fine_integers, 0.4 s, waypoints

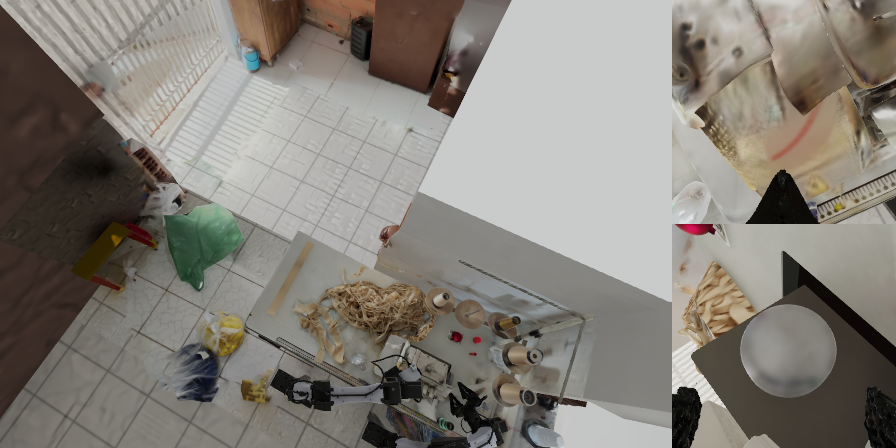R 320 -398 81, 58 65 -50, -65 1 -76, 80. L 262 -137 181, 36 -10 -93, -49 -87 -10, 0. Camera 200 122 1762, 32 16 -94, 46 -89 0
32000,-39783,8148,-17008,12182,-1338,8035,26192,-13713,18066,29756,-8062,5976,0

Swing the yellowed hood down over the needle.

31990,-39796,8136,-16995,12181,-1334,8118,24884,-14279,18858,28760,-7883,6070,4000
